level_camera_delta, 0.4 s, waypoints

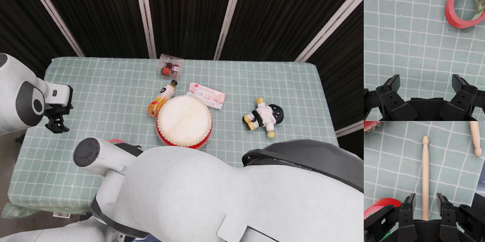R -185 768 103, 8 100 1, 16 0 -99, 36. L -423 692 282, 0 100 0, 6 0 -100, 85. Camera 848, 1 93 37, 100 -1 0

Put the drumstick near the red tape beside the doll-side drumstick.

R505559500500500500501 L499500500500500500501
